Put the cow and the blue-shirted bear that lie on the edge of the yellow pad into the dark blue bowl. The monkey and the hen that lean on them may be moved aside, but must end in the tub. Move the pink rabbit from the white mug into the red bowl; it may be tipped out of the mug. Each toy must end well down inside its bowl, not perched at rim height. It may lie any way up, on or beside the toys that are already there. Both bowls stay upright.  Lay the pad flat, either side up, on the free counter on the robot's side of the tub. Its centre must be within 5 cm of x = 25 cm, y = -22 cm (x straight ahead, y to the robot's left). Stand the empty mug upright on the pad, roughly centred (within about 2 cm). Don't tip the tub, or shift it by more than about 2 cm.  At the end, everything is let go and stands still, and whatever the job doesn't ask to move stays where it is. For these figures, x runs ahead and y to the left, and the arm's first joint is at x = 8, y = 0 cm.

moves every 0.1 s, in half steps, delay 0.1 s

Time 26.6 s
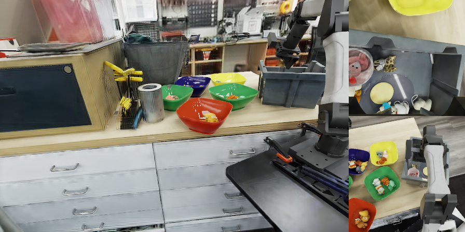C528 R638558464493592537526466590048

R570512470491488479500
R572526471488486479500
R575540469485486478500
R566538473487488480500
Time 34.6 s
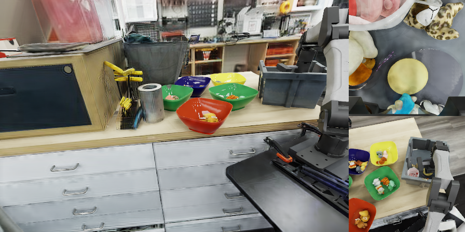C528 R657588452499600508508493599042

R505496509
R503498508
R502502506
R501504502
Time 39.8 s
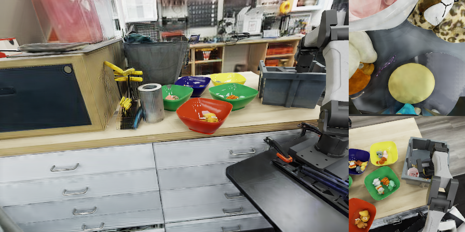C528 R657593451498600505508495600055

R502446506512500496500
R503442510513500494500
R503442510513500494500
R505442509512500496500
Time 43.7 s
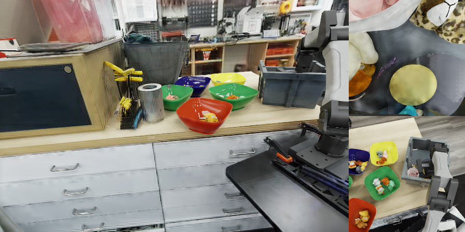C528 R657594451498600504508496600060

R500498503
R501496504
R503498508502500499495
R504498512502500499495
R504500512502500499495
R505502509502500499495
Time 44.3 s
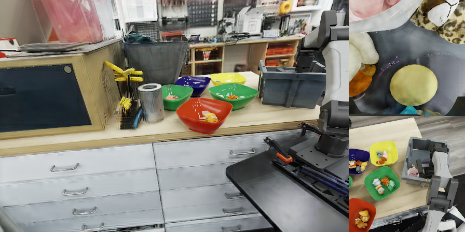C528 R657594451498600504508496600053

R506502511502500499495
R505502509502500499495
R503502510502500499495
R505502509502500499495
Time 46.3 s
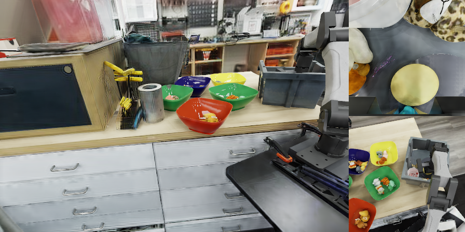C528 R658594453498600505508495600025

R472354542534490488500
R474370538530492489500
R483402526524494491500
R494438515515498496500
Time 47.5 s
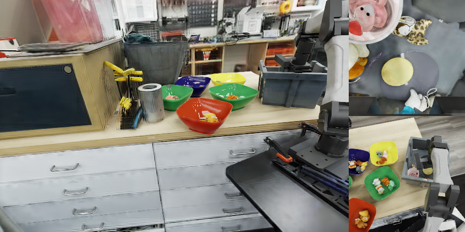C528 R654576458503598520503480598025

hold
hold
R485454507511502501500
R472412510520504502500
R442380513526510510500
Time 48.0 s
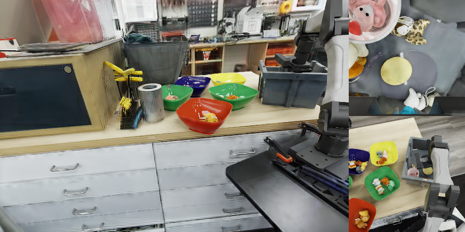C528 R654574459504598522504478598025

R417366515529514518500
R398380507524518527500
R391406497516520533500
R385430494509522537500
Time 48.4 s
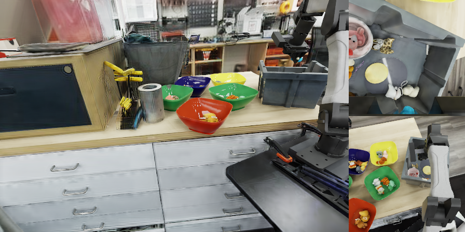C528 R643549465501590543509458590025

R384442492507522538500
R390462493503520536500
R399476496501518533500
R412486498500518528500
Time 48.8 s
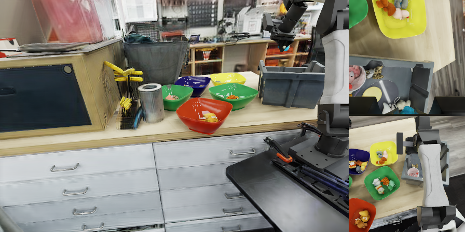C528 R624536469490585552521450584025

R441500496496516521500
R440506502496514521500
R433502509499514521500
R421498519503514523500
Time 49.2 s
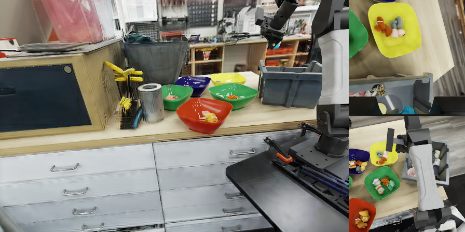C528 R613533469485582555531452582025

R435502521502512519500
R434514529502512519500
R436526535501514520500
R428536544499514521500
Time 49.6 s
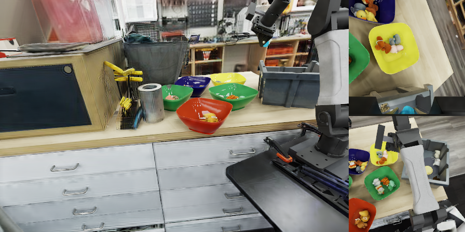C528 R601529471480579558538452579025

R438542541498512517500
R438554547495512517500
R437570550494514518500
R428580554492514519500
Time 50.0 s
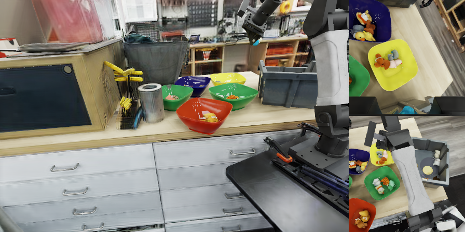C528 R589527474474574562545452575025

R442576546491512515500
R442580546490514513500
R440584547490516516500
R431588552491516517500
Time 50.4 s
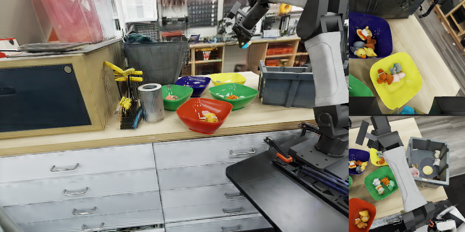C528 R578531479469571564551456574025

R445578546492514512500
R444578545494514512500
R442576549496516514500
R433578551497518515500
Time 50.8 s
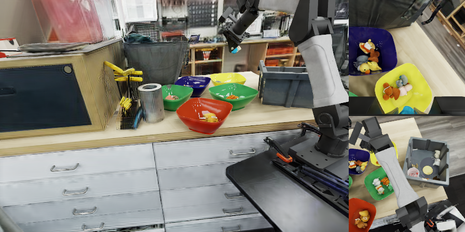C528 R567535483464568564557461572025

R446584545493516511500
R442592543492516512500
R442588546493516513500
R433584551495518517500
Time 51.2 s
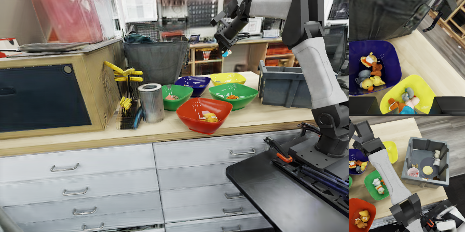C528 R557540486461564566563466570025

R445576544497516512500
R443580540497516512500
R440584540497516515500
R432594546497518518500
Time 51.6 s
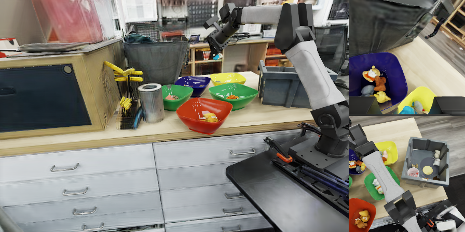C528 R546542490458559569568471567025

R447598539494516512500
R443600538494516512500
R441596539496516514500
R432594543499518518500
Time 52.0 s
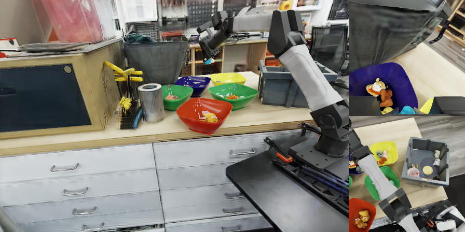C528 R536548494456555571573476564025

R447588537498516514500
R448596534496516514500
R445600536497516515500
R438606541499518518500
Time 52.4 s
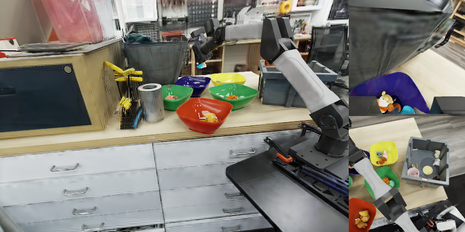C528 R526553497453549573577482561025

R454604532497516512500
R460618527495514509500
R470620526493514508500
R477618529496514508500
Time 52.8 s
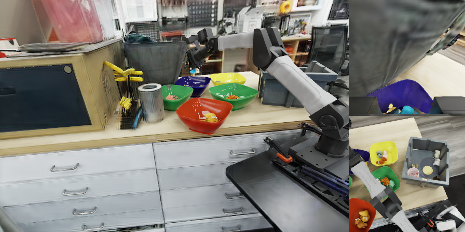C528 R517561500452545575580488558025

R486608524494514505500
R497606515492510499500
R503604510489508496500
R506602508488508494500
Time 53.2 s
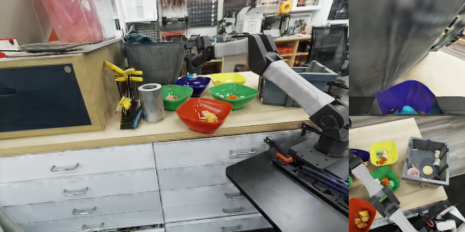C528 R514567502452543577582491556024

R508602507489508493500
R508600504489508493500
R510600503488508492500
R510606503487506493500
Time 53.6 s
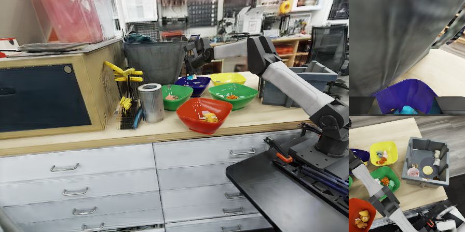C528 R514569503453543577583491556024

R510614500485506491500
R510616500485506491500
R510608500485506491500
R510600500487506493523
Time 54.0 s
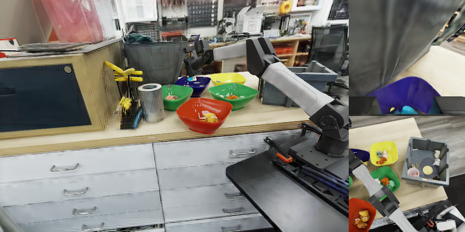C528 R514572503453545576583492556024

R510594500488506492523
R510588500489506493514
R510588500489506493500
R510588500489506493500
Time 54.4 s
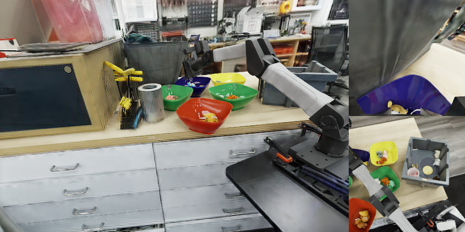C528 R514574503453545576583492556049

R509584498489506493500
R509570495489504493500
R506544495492502496500
R505514496
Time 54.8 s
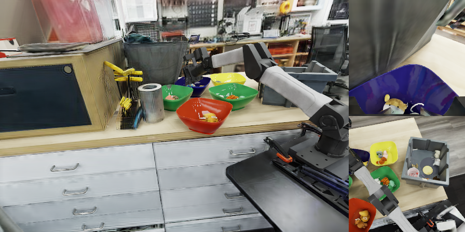C528 R515583503456549575584492554049

hold
hold
hold
hold
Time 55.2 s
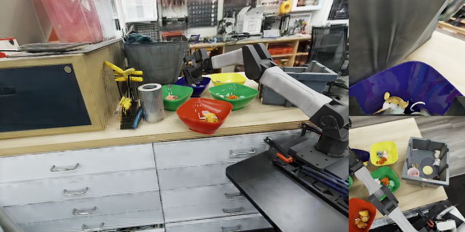C528 R515585503456550575584492554049

R502496499
R502494499
R502494499
R502494499
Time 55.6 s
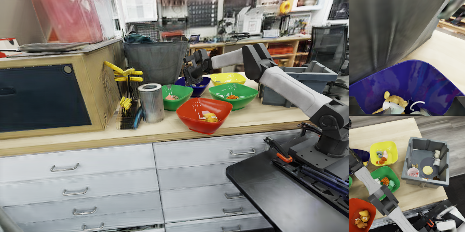C528 R515585502457550575584492554049

R500492500
R500490500
R500490500
R495442504508500504500
R492396506516500508500
R509356505516502510500
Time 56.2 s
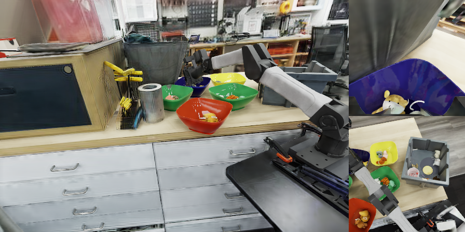C528 R515586502457550575584492554049

R528320503517506512500
R525340503516506510500
R544370498507508509500
R569416496497514505500
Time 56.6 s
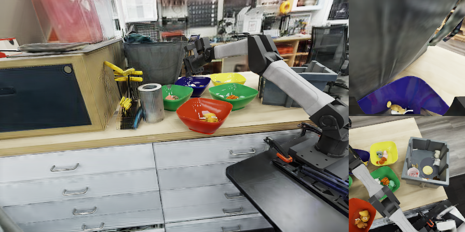C528 R515567502455543578584492553049

R593452492484518500500
R579472493486514498500
R580470488484514500500
R579460481484514500500
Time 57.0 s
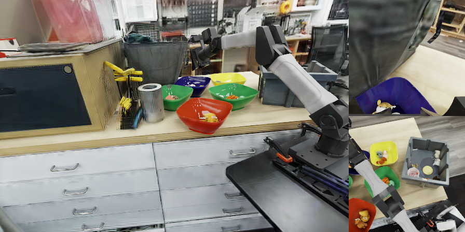C528 R525560502459546579588495548049

R585448476484516500500
R569446481490512500500
R576444480491514502500
R581452477488514502500
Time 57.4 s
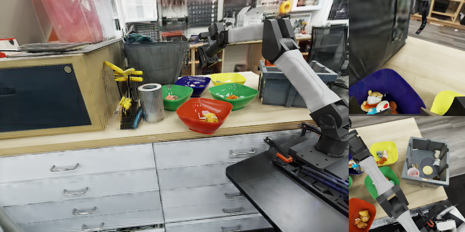C528 R537557500466553578591498542049

R590460469483516501500
R573464476487512500500
R574464474488512502500
R576464470488512502500
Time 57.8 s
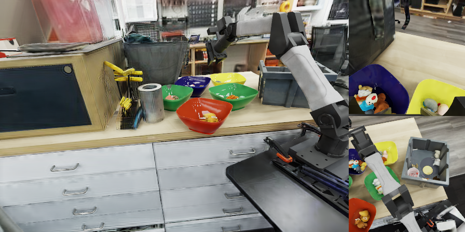C528 R548554498471558576594500535049

R585464463486514501500
R567462472488512502500
R570460470490512503525
R572460466490512503525
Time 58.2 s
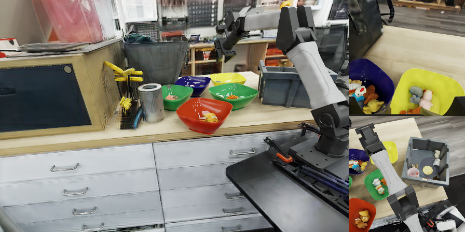C528 R561553495478564574596502527054

R580456462488512504514
R565456469492510503500
R566460468492510503500
R567464462491510505500
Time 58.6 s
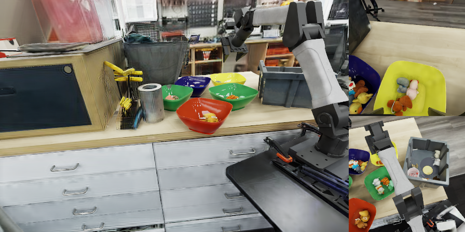C528 R573550492484568572598503519074

R575464456488512504500
R560468463491508505500
R563466463491510505500
R564468459491510505500
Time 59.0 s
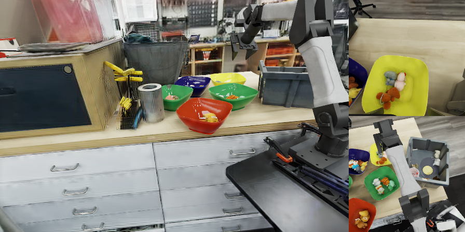C528 R585548488489572569599504511074

R571468454489510506500
R556468461492508506500
R560468460492510506500
R562472456492510506500
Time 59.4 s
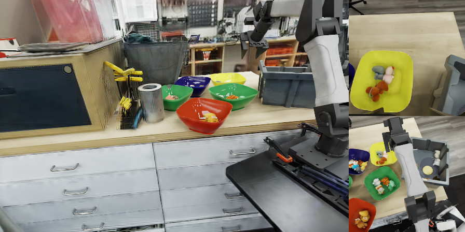C528 R596547484494575566600505504074

R568472451491510505500
R554472459494508505500
R559474458494510505500
R558478457491510505500
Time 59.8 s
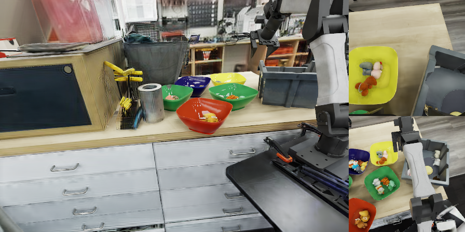C528 R607546479498578562600506496074

R567482452491510505500
R554480459492508503500
R557484460492508503500
R557490460492508503500
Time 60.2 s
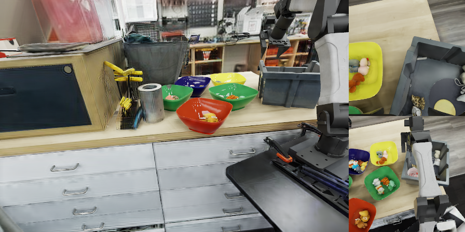C528 R618547474502582557599506487074

R566494458491510502500
R553492463494506502500
R549508466491506502500
R546524468488506502500
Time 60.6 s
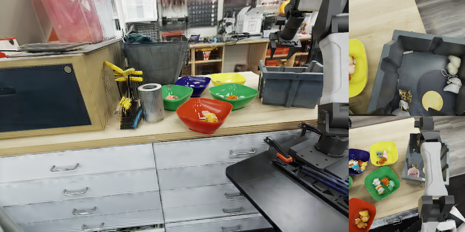C528 R629549470506585552598506479074

R552536469486508501500
R544528475487506500500
R547542478484506500500
R546562481482506499500
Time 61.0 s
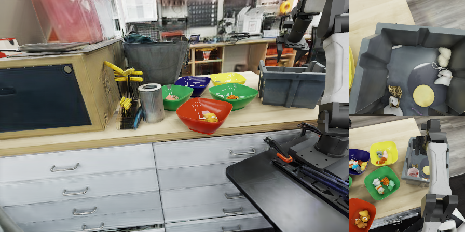C528 R636552466508587548596506473074

R552584479477508500500
R545584482477506500500
R546592487477506500500
R544594491477506500500
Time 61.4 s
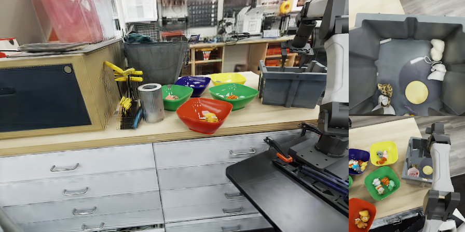C528 R642560463509591541595505468074

R547600491476506499500
R538584493482504499500
R528584500483502498500
R519576508487500500500
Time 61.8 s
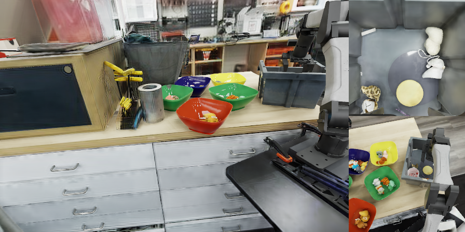C528 R646572461509595531593503464074

R517578515487498500500
R515576519488498502500
R516554520494498499500
R516534520
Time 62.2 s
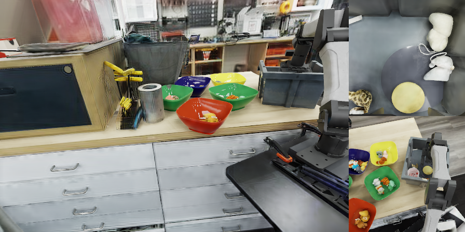C528 R647583460507597523593502463074

R516522520502498496500
R517524522
R517530522500498497500
R517532525
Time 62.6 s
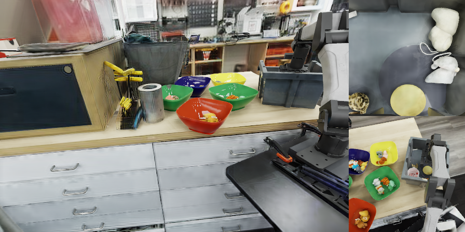C528 R647586460506598521593502463074

R519532523
R516530520500498497500
R516524520
R516520520
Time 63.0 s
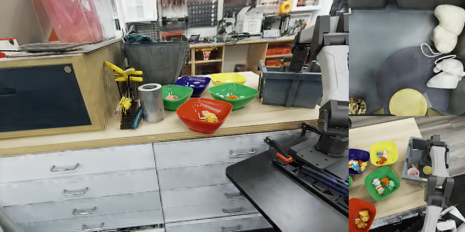C528 R647589461506598519593502463074

R515516516
R515512516
R515512516
R515512516
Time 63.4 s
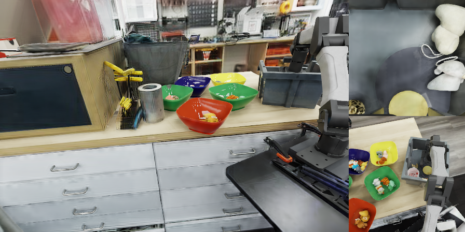C528 R647590461506598519593502463074

R514510514
R512506511
R509502508
R508498507
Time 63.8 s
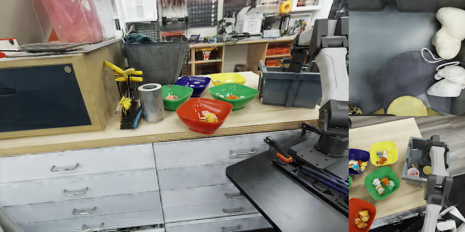C528 R648591462507598519593501464074

R504498505
hold
hold
hold
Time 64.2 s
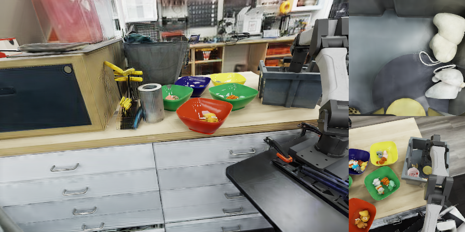C528 R649591463507598521593501464074

hold
R498508497
R498514497497500502500
R496516495
R497522492494500502500
R497520492494500502500
R497518492494500502500
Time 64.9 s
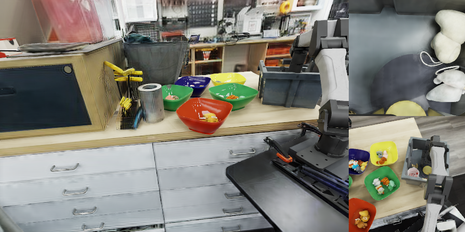C528 R649593463507598520593501464074

R498512494
R496510495
R495510494
R495510491
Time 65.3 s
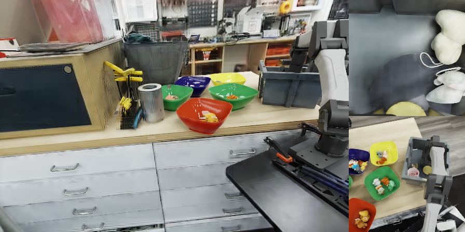C528 R649594464507598520593500464074

R494510489
R494510489
R494510489
R494510489
R494510489
R494510489
R495510491
R495510491
R495510491
R495508491495500504495
R495508491497500502495
R495508491497500502495
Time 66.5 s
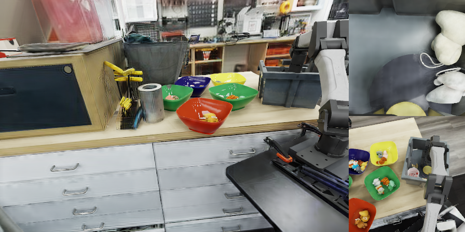C528 R649594464507598520593500464071

R495510491496500501495
R495508491496500501495
R495508491497500502495
R495498494498500501495
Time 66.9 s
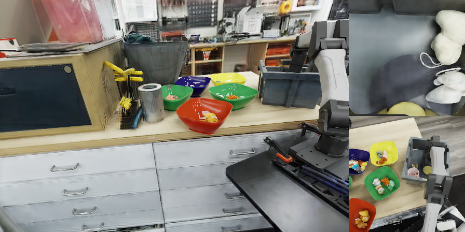C528 R649594464507598520593500464063

R498488497500500500495
R499468498504500499495
R500448503510500497508
R501418507516500495500
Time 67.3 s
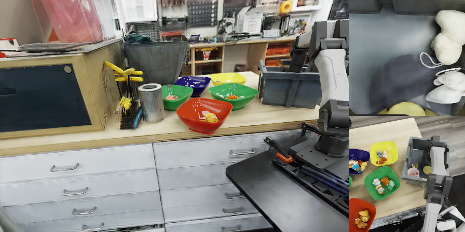C528 R649594463507598520593500464063

R503390510522500493500
R506390513524500491500
R506392518524500491500
R507396522525500490500
